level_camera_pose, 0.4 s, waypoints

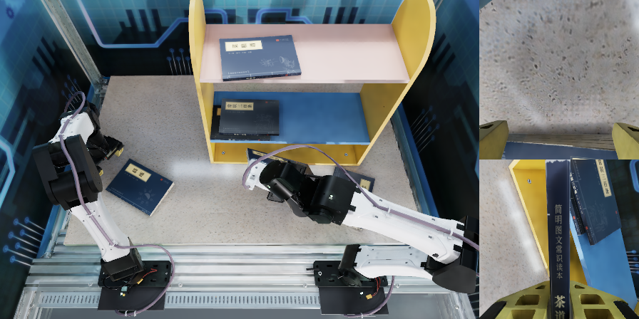R 85 708 381, -21 62 76, 31 -69 65, 8. L -444 902 514, -7 100 2, 51 2 86, 75. Camera 945, -1 86 50, 100 1 0
R521677345479562576531431565008 L389726378493600502551502586075

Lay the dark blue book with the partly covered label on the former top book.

R519670346483535592512408537000 L392724378500600502551499586075
